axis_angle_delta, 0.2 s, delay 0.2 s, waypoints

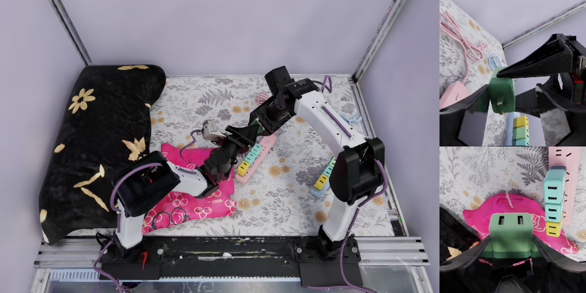R 361 -94 179, 30 24 -92, -68 -63 -38, 41. L 350 -72 188, 93 -37 8, -24 -40 88, 55. Camera -178 19 964, 51 1 -86, 0 -100 -1

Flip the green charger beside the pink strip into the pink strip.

right position: 0.0 -0.1 1.4; rotation: 0.10 -0.96 -0.26 3.1; gripper: 2.7
left rotation: -0.15 0.84 -0.52 0.4; gripper: 5.4
